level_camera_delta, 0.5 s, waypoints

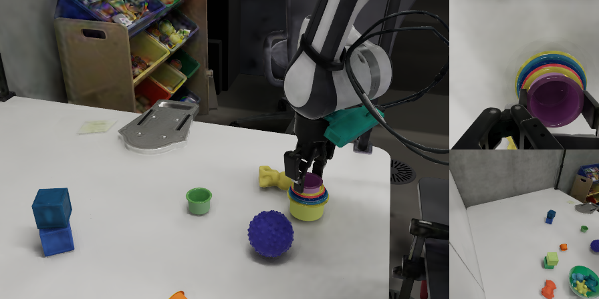R 170 572 808, 0 100 0, -72 0 -70, 59. Camera 646, 0 52 85, 100 0 0

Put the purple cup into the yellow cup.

R501499499500500500520
